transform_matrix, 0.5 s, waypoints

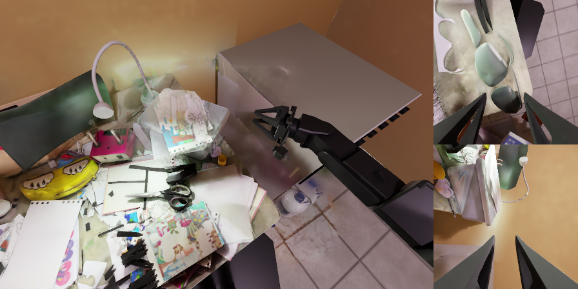R 542 -101 164, 43 90 -5, 2 5 100, 35. L -49 483 31, 6 -32 -94, -97 -26 3, 64. Base. Camera 218 24 564, 50 -1 -86, -1 -100 1
right matrix: -0.904 0.025 0.426 0.542 0.427 0.046 0.903 -0.101 0.003 0.999 -0.053 0.164; gripper: 0.035
left matrix: 0.255 -0.965 0.057 -0.049 -0.910 -0.259 -0.325 0.483 0.328 0.031 -0.944 0.031; gripper: 0.064
base: 0.000 0.000 0.000

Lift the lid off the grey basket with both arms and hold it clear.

left matrix: 0.249 -0.965 0.078 -0.039 -0.909 -0.261 -0.326 0.482 0.335 0.010 -0.942 0.026; gripper: 0.066
base: 0.000 0.000 0.001
